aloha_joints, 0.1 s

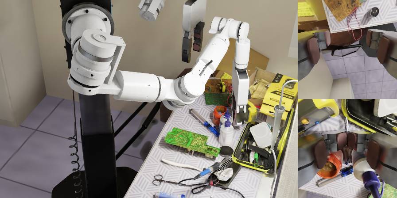R joints 159 -103 31 50 49 -99 -120, 585 -136 25, 6 1 -100, -16 -99 -2, 14. L joints -137 -92 136 -106 -46 133 -33, 463 233 155, 0 0 -100, -64 -77 0, 101. Torso joints 362. Base. Camera 6 -1626 1310, 11 80 -60, 99 -14 0
[-2.398, -1.605, 2.376, -1.847, -0.801, 2.327, -0.579, 0.99, 2.780, -1.795, 0.537, 0.876, 0.851, -1.727, -2.088, 0.14, 0.362, 0.000, 0.000, 0.000]

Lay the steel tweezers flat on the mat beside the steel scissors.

[-2.398, -1.605, 2.376, -1.847, -0.801, 2.327, -0.579, 0.99, 2.767, -1.785, 0.537, 0.914, 0.832, -1.734, -2.043, 0.13, 0.362, 0.000, 0.000, 0.000]
